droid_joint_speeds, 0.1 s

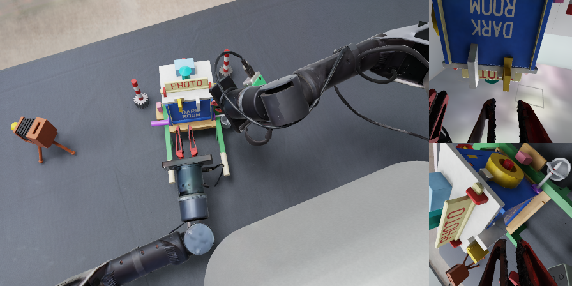R joints 34 151 -56 135 81 -13, 486 -63 202, 57 22 -79, -74 -28 -61, 7. L joints 8 159 -71 -28 -75 -96, 475 20 169, 95 -26 16, 27 96 -4, 18. Camera 169 79 783, 37 -16 -91, -40 -92 0

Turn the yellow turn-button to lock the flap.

[0.00, -0.01, 0.00, 0.01, 0.00, 0.01, 0.91, 0.02, -0.02, 0.03, 0.05, -0.04, 0.12, 0.78]
